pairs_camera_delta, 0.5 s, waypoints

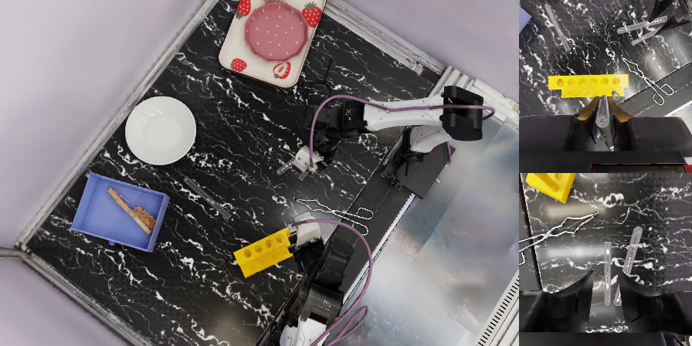R 151 -31 1438, -39 64 66, -78 -61 14, 37. L 98 168 1257, -31 -53 79, 91 -40 9, 14. Camera 1494, 0 -19 -98

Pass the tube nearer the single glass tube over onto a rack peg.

R: position x=-6 y=+3 z=+28 rotation rx=+0.8 ry=+0.1 rz=+0.9 grip=-1 | L: position x=+0 y=+0 z=+20 rotation rx=-0.2 ry=+1.7 rz=+0.2 grip=-14
